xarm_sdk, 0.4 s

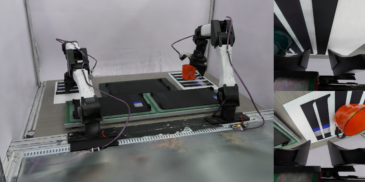R 436 -384 94, 18 8 -98, 94 -32 15, 67. L 512 405 26, 2 1 -100, -100 0 -2, 68. Camera -914 343 565, 90 -22 -38, -24 -97 0
right.set_servo_cartesian([435.6, -384.5, 93.5, 171.6, -7.4, 72.4])
right.set_gripper_position(646)
left.set_servo_cartesian([512.2, 404.7, 25.6, -178.9, 0.5, -90.0])
left.set_gripper_position(652)

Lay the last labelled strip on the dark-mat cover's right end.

right.set_servo_cartesian([447.6, -412.0, 73.8, 173.4, -2.5, 86.9])
right.set_gripper_position(656)
left.set_gripper_position(653)
